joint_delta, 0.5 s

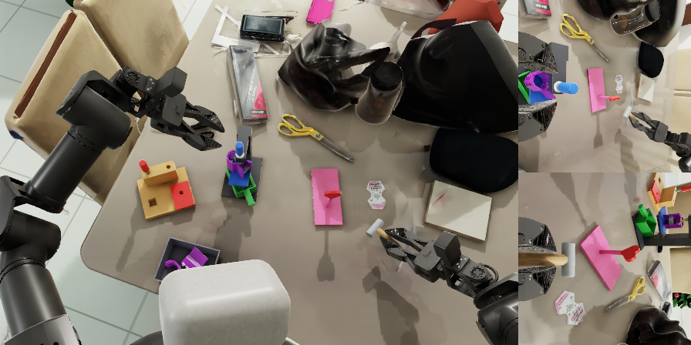R joints -62 -96 105 -102 -56 -21 27, 384 -366 70, 56 61 -56, 77 -64 6, 16. L joints -68 38 -50 -84 23 36 -79, 539 69 255, -5 -76 -64, -100 7 0, 36. Camera 32 -48 1164, 42 2 -91, 7 -100 1

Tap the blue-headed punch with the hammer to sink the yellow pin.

R488484484453539504463484 L500500500500500500500501
